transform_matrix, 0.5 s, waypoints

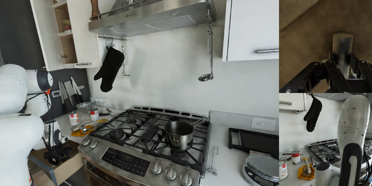R 268 441 -162, -1 0 -100, -89 46 0, 31. Camera -3 -559 546, 75 61 -24, 62 -78 -7
matrix: -0.463 -0.887 -0.007 0.268 -0.887 0.463 -0.004 0.441 0.007 0.004 -1.000 -0.162; gripper: 0.031

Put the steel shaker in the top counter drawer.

matrix: -0.462 -0.887 0.002 0.270 -0.887 0.462 0.001 0.440 -0.002 -0.002 -1.000 -0.161; gripper: 0.000
